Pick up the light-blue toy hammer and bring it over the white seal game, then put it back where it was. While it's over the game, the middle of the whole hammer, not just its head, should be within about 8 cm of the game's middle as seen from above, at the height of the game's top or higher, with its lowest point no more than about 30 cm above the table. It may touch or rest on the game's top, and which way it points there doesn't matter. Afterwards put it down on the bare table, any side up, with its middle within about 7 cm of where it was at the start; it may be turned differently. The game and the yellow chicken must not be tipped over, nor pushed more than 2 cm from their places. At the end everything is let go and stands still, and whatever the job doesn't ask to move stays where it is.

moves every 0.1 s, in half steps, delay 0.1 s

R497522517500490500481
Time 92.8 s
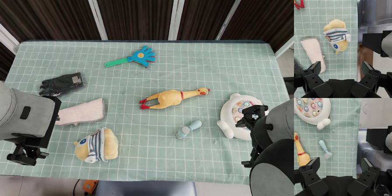C566 R559616270499600502495502400085e555533151 L436617276500600498491498400085e429533158

R494542536500480500481
R495562550498480500484
R497560551498484498493
R497552547500486498500
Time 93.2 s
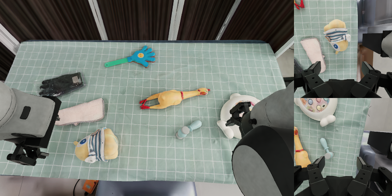C566 R558625277498600501507501400066e556530160 L436617276500600498491498400085e429533158

R492552546502486500500
R494558544500486500500
R496558545500486500500
R496558545500484500500
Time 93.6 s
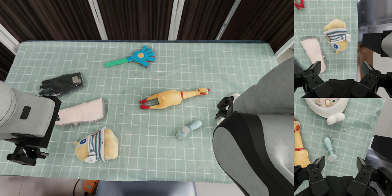C566 R557637285499600501517501401066e557526175 L436617276500600498491498400085e429533158

R496558543500484500500
R495560542500486500500
R495560542500486500500
R495560538500484500500
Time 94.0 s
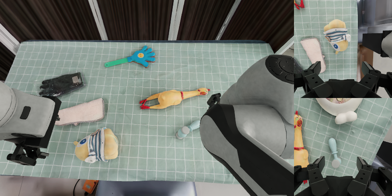C566 R556649294499600501528501404066e557525191 L436617276500600498491498400085e429533158

R496556531500486500500
R496538523500492500500
R497528519500492500500
R499524514500490500500
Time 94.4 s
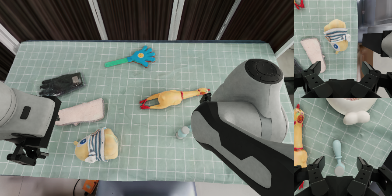C566 R555659299499600500536500407066e556527204 L436617276500600498491498400085e429533158

R499530514500490500500
R498528511500492500500
R498518511500494500500
R497510507
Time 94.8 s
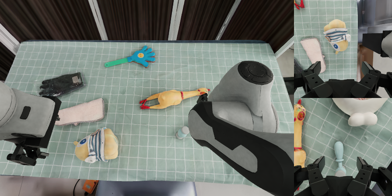C566 R555664301500600500542500409066e556528209 L436617276500600498491498400085e429533158

R497510507500494500500
R497514507500490500500
R499516506500488500500
R499516508500488500500
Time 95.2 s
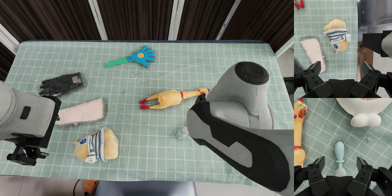C566 R555666302500600500547500412066e556529212 L436617276500600498491498400085e429533158

R499510506500494500500
R499504504
hold
hold
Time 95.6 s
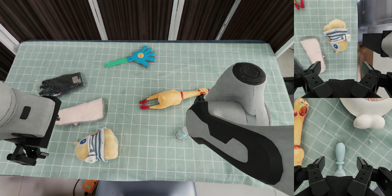C566 R555668303500600500551500414066e555530215 L436617276500600498491498400085e429533158

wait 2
R500524502
R498548502
R498568502
R498562502
R501544504
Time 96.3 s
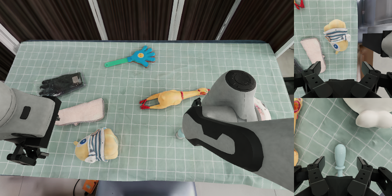C566 R554677302500600499550499414066e555532221 L436617276500600498491498400085e429533158

R501524504
R500522502
R500522502
R500526500
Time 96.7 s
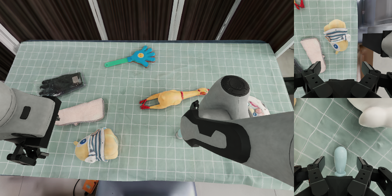C566 R554683303500600500550500414066e555535226 L436617276500600498491498400085e429533158

R500520502
R500514502
R500508502
R500510502
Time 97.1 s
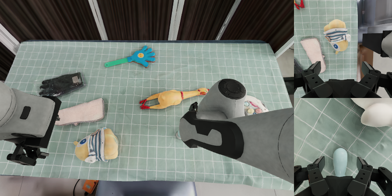C566 R554687303500600500550500414066e555537230 L436617276500600498491498400085e429533158

R500512500
R500516500
R500512500
R500504502
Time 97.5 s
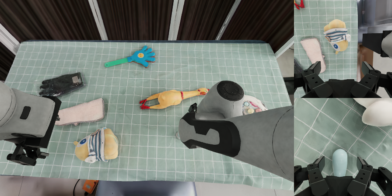C566 R554690303500600500550500414066e555538231 L436617276500600498491498400085e429533158

hold
hold
hold
hold
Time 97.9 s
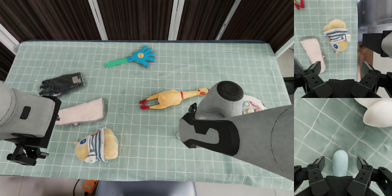C566 R554690303500600500550500414066e555538232 L436617276500600498491498400085e429533158

hold
R500498500500500500460
R500500500500500500460
R500500500500500500460
R500500500500500500460
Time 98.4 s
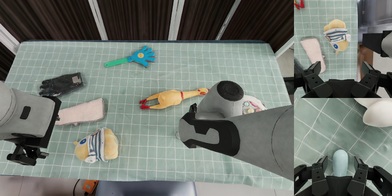C566 R554690303500600500550500414049e555538232 L436617276500600498491498400085e429533158

R500500500500500500460
R500500500500500500464
R500500500500500500470
R500500500500500500470
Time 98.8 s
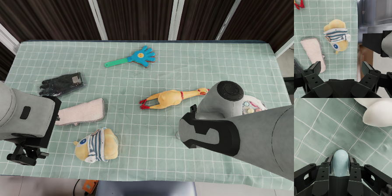C566 R554690303500600500550500414030e555538231 L436617276500600498491498400085e429533158

R500500500500500500470
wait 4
R504476501
R511450502
R527416505
R542406505
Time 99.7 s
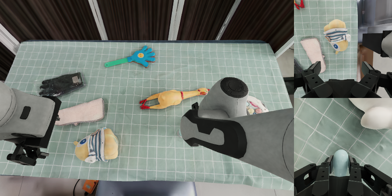C566 R556683304500600500550500414030e555536227 L436617276500600498491498400085e429533158

R567416510
R584430515
R586460517
R576482514
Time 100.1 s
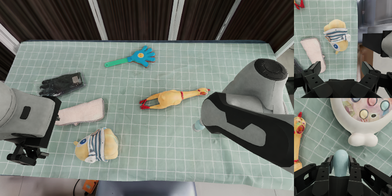C566 R570667306500600500550500414030e559530216 L436617276500600498491498400085e429533158

R563494513
R543496510
R547496512
R554500515
